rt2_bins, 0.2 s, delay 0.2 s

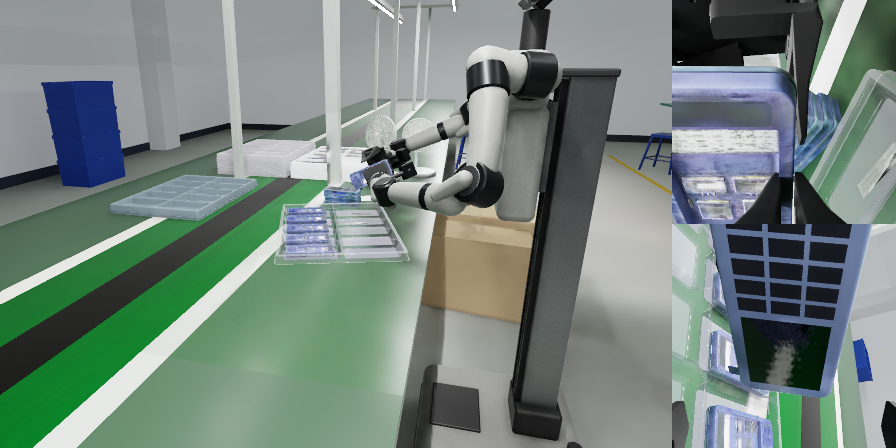R 414 -171 154, 26 94 -20, 41 7 91, 78. L 374 -103 143, 24 -95 -19, -42 8 -90, 5. Camera 130 1278 477, 25 -91 -32, -96 -26 0

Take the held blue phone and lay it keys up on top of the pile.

0 128 134 130 127 128 128 31 128 127 129 128 127 128 255
